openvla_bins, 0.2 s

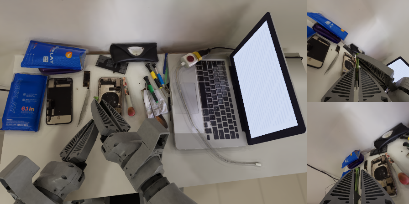R -141 8 529, -58 -64 50, 59 9 80, 18. L -154 60 521, 35 -70 62, 80 -12 -59, 8. Camera 609, 13 -33 -93

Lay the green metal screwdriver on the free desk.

128 128 128 128 128 128 56 128 129 129 127 128 128 0
